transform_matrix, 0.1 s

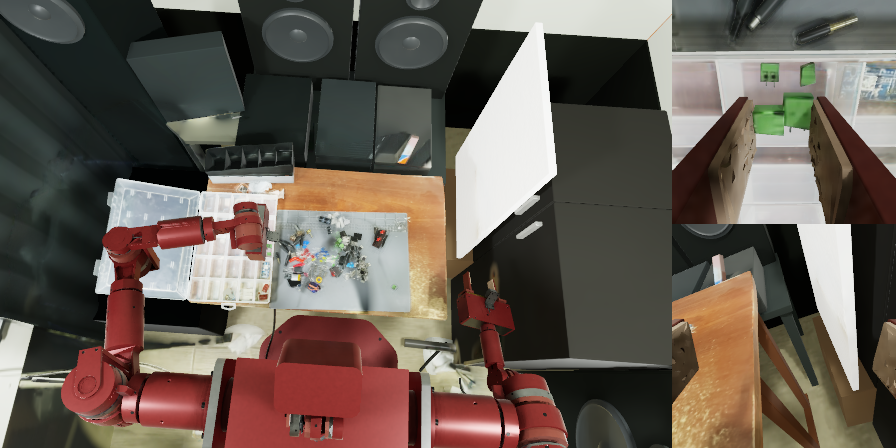R 336 -413 108, 93 0 -37, -12 -94 -32, 74. L 413 211 74, 0 0 -100, -100 -4 0, 21. Camera 69 -12 1311, 32 1 -95, 7 -100 1
right matrix: 0.348 -0.123 0.929 0.336 -0.343 -0.939 0.004 -0.413 0.873 -0.320 -0.369 0.108; gripper: 0.074
left matrix: 0.039 -0.999 0.003 0.413 -0.999 -0.039 -0.002 0.211 0.002 -0.003 -1.000 0.074; gripper: 0.021

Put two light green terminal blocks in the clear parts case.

right matrix: 0.350 -0.123 0.929 0.336 -0.343 -0.939 0.004 -0.413 0.872 -0.320 -0.371 0.108
left matrix: 0.044 -0.999 0.004 0.414 -0.999 -0.044 -0.011 0.215 0.011 -0.004 -1.000 0.055; gripper: 0.000
